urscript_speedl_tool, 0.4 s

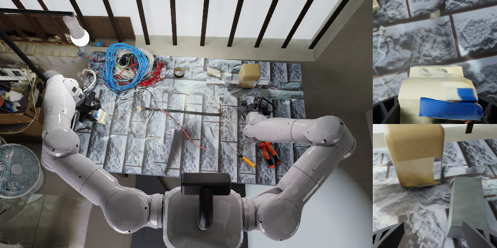R 323 1188 529, 16 64 75, 98 0 -20, 57. L -410 1181 463, 24 97 -7, -25 0 -97, 50. Camera 1292, 0 94 34, 100 0 0

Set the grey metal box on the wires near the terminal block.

speedl(in_tool([-0.014, 0.059, -0.021, -0.11, -0.01, 0.09]), a=5) # right
rq_move(0) # right
speedl(in_tool([0.000, 0.000, 0.000, 0.00, 0.00, 0.00]), a=5) # left
rq_move(235) # left
